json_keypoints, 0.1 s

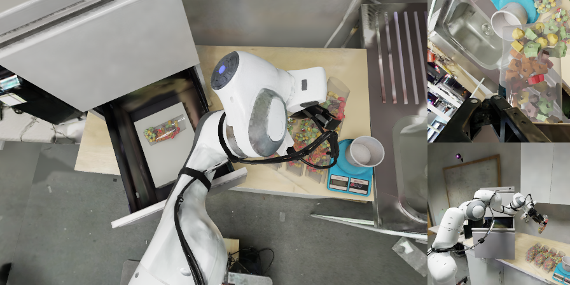R 658 -421 367, 3 -71 -71, 76 48 -44, 61. Camera 438 -208 952, 24 12 -96, 3 -99 -11
{"arm": {"points": [653.4, -336.4, 451.8, 626.8, -440.5, 384.9, 688.2, -402.0, 349.3]}}

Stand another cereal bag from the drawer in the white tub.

{"arm": {"points": [645.4, -370.9, 432.3, 621.7, -477.5, 368.3, 688.2, -443.6, 337.9]}}
